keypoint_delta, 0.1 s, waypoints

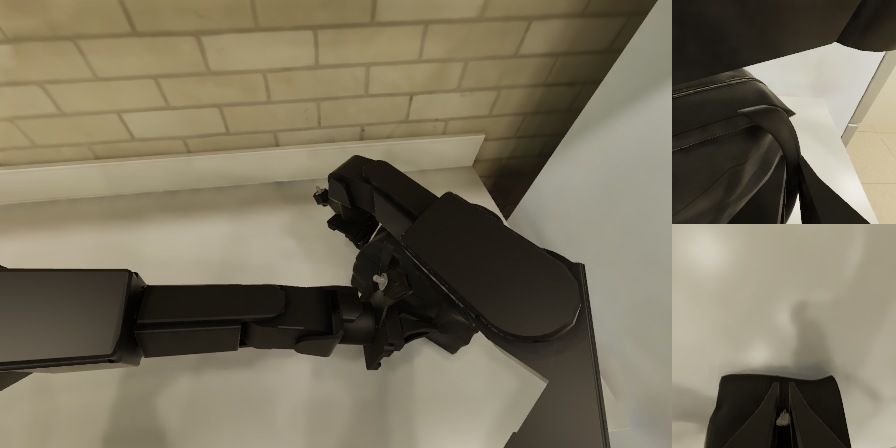R 53 520 365, 15 98 -11, 66 -2 75, 8. L 132 423 156, 96 26 4, 7 -11 -99, 8. Base. Camera 569, 0 78 63, 100 0 0

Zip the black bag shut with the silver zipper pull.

R505487494494502513486502503 L500499501499502508500501492 B500500500
